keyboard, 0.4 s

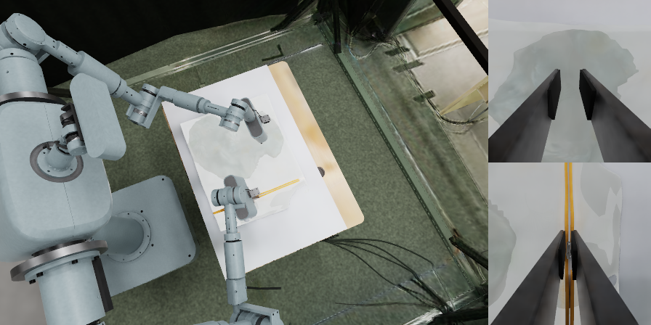R 34 1140 191, 38 91 16, 37 1 -93, 7. L 64 1115 459, 28 96 11, 37 0 -93, 25. Camera 1168, -1 96 28, 100 1 0

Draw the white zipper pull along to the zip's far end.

R> d52 f1 w20 x7 L> x1
